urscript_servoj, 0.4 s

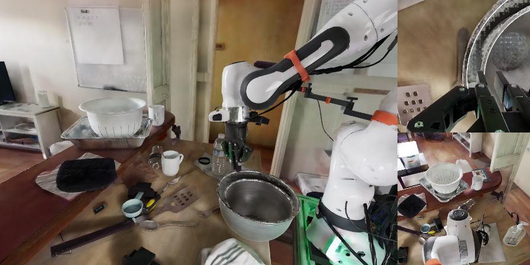R joints 4 -26 -7 -157 1 123 -62, 330 0 172, -13 7 -99, -85 50 15, 18. Camera 227 627 548, 34 -86 -38, -92 -39 4
servoj([0.0735, -0.4585, -0.1166, -2.7378, 0.0149, 2.1515, -1.0819])
rq_move(202)

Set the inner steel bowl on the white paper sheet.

servoj([0.0862, -0.4286, -0.1060, -2.7613, 0.0295, 2.2162, -1.0723])
rq_move(199)
